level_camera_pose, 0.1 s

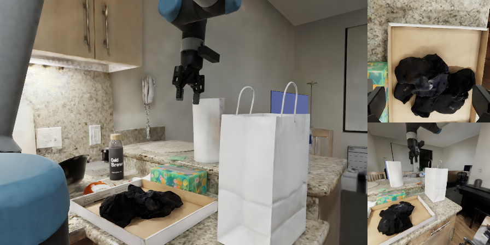R 15 -20 767, -10 99 -8, -59 -12 -80, 85. Camera 361, 0 7 100, 100 1 0
R504495442490599492441488420085

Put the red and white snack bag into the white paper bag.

R489505450485598489446482417085
